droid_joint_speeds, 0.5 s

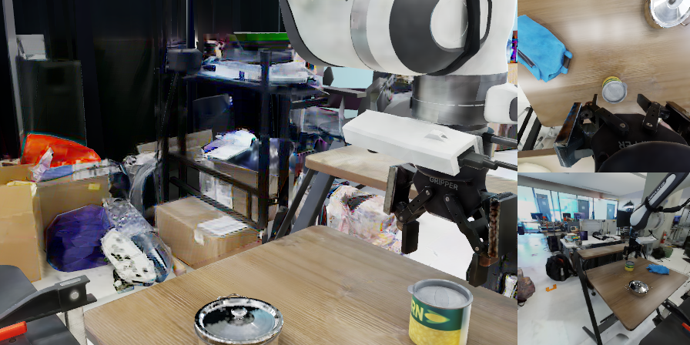R joints -2 50 0 -91 0 142 1, 692 -19 89, 0 0 -100, 2 100 0, 84. Camera 201 -359 378, 56 77 -30, 81 -58 0

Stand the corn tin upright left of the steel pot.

[0.00, 0.23, 0.00, 0.15, 0.00, 0.08, 0.00, 0.00]
